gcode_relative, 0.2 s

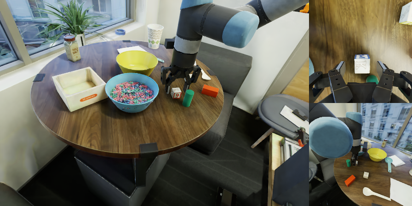R 528 45 36, 0 0 -100, -69 -73 0, 60. Camera 352 516 392, 36 -66 -66, -83 -56 10

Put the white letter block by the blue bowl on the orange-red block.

G91 G1 X0.0 Y0.4 Z-2.2
